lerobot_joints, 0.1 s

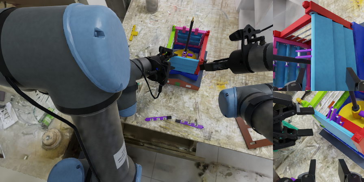R joints -72 -98 -133 -11 122 -5, 473 -90 283, 22 64 -74, 58 -70 -43, 30. L joints -81 -118 -142 32 50 -260, 519 34 217, 61 -55 -57, -66 5 -75, 52. Camera 91 7 885, 36 21 -91, 23 -96 -13
{"right_j1.pos": -71.6, "right_j2.pos": -97.5, "right_j3.pos": -132.5, "right_j4.pos": -10.7, "right_j5.pos": 122.5, "right_j6.pos": -4.8, "right_grip.pos": 34, "left_j1.pos": -81.3, "left_j2.pos": -117.6, "left_j3.pos": -142.1, "left_j4.pos": 32.4, "left_j5.pos": 50.1, "left_j6.pos": -259.8, "left_grip.pos": 60}

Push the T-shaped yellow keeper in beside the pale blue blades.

{"right_j1.pos": -70.9, "right_j2.pos": -97.8, "right_j3.pos": -132.2, "right_j4.pos": -10.9, "right_j5.pos": 122.8, "right_j6.pos": -2.4, "right_grip.pos": 33, "left_j1.pos": -79.5, "left_j2.pos": -114.2, "left_j3.pos": -143.6, "left_j4.pos": 29.2, "left_j5.pos": 48.8, "left_j6.pos": -257.3, "left_grip.pos": 60}
